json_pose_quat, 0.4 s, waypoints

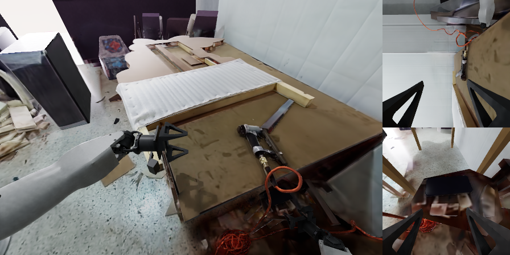R 410 -524 -379, 80 16 -58, 19 -98 0, 88. L 470 79 165, -1 -100 1, 0 -1 -100, 89. Base. Camera 156 58 545, 72 0 -70, 0 -100 0
{"right": {"position": [0.410, -0.524, -0.379], "rotation": [0.047, -0.885, -0.086, -0.456], "gripper": 0.088}, "left": {"position": [0.470, 0.079, 0.165], "rotation": [0.002, -0.003, -0.704, 0.710], "gripper": 0.089}, "base": [0.000, 0.000, 0.000]}

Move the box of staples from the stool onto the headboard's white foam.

{"right": {"position": [0.431, -0.523, -0.427], "rotation": [0.048, -0.882, -0.080, -0.461], "gripper": 0.090}, "left": {"gripper": 0.090}}
